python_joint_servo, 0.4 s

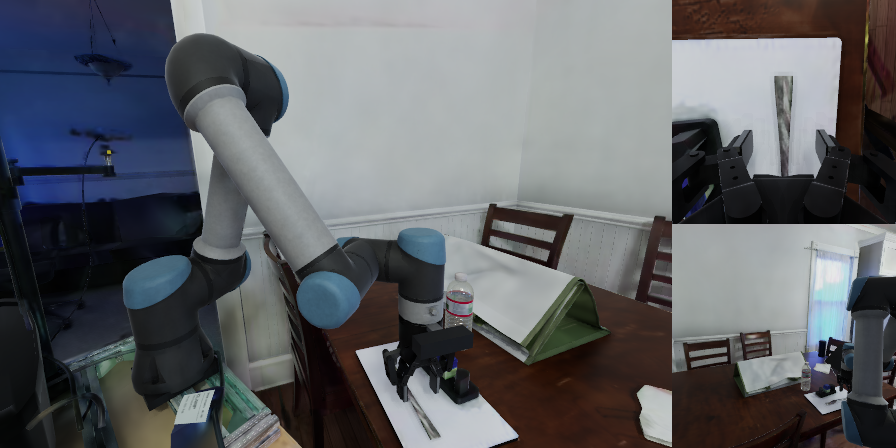R joints -250 -68 123 -145 -90 52, 291 -407 62, 0 0 -100, -85 53 0, 56. Camera -125 -614 485, 70 68 -22, 69 -73 -5
arm.servo_j([-4.362, -1.195, 2.152, -2.532, -1.569, 0.914])
arm.gripper.move(0.056)

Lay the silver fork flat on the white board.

arm.servo_j([-4.362, -1.240, 2.140, -2.474, -1.569, 0.914])
